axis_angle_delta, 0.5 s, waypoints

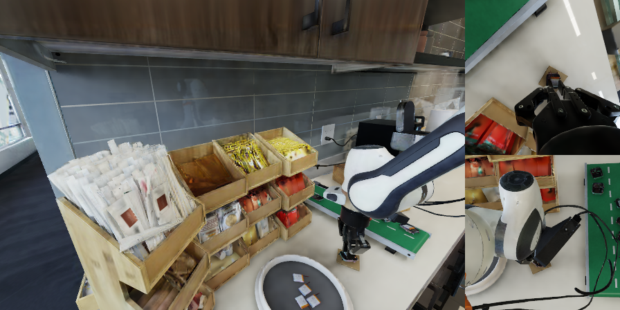R 373 -49 34, -2 2 -100, -81 59 3, 21. Camera 167 491 528, 81 -49 -32, -53 -85 -4

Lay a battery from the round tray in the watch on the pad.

position: 0.5 -0.2 -0.1; rotation: -0.59 -0.69 0.42 2.2; gripper: 0.0
